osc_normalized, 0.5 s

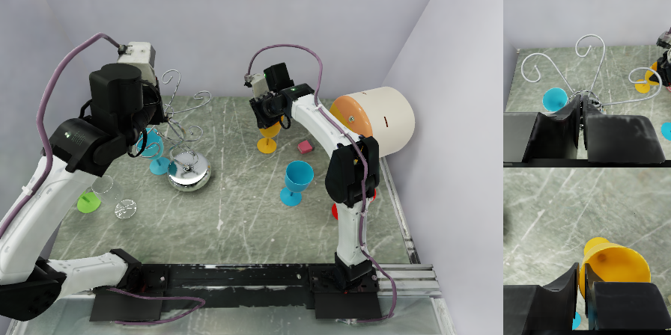R 473 -67 154, 46 41 -79, 67 -74 0, 6. L 332 192 395, 95 -3 -32, -3 -100 1, 4. Camera -124 -4 854, 52 -4 -86, -1 -100 4

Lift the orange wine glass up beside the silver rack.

[0.002, -0.003, 0.191, 0.001, -0.002, 0.014, 1.00, 0.000, 0.000, 0.000, 0.000, 0.000, 0.000, 1.00]
